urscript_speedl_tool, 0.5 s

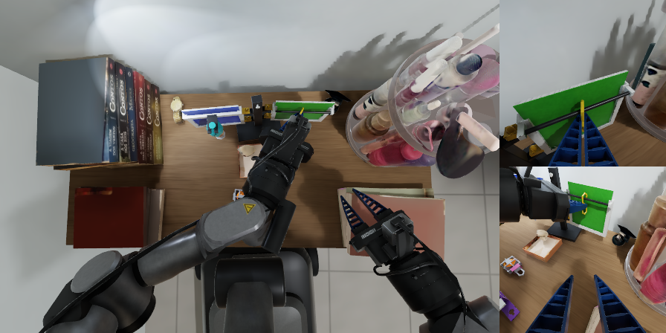R 202 550 -31, -44 50 74, 86 0 51, 28. L 90 558 158, 39 34 86, 91 0 -42, 3. Camera 700, -5 100 7, 100 5 0

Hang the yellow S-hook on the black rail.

speedl(in_tool([0.000, 0.000, 0.000, 0.00, 0.00, 0.00]), a=5) # right
rq_move(182) # right
speedl(in_tool([-0.013, 0.001, 0.004, 0.00, 0.00, 0.00]), a=5) # left
rq_move(255) # left
